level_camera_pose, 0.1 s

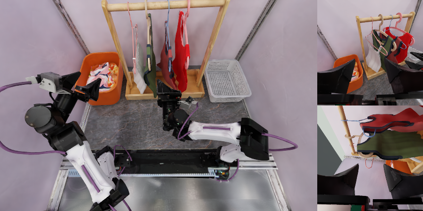R -5 500 385, 1 -14 99, 3 99 14, 72. L -277 377 339, 34 -24 91, 94 6 -34, 85. Camera 855, -3 87 49, 100 3 0
R499625346501486599503599514072 L431594335534476591594506466085

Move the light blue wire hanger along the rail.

R503624347497483599500599517072
